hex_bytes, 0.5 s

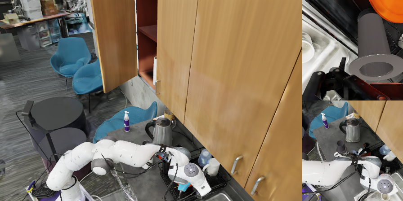R 314 1191 787, 35 89 30, 29 -41 87, 88. Camera 1341, 0 57 82, 100 0 0

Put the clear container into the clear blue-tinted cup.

8067FC7FD800800800002
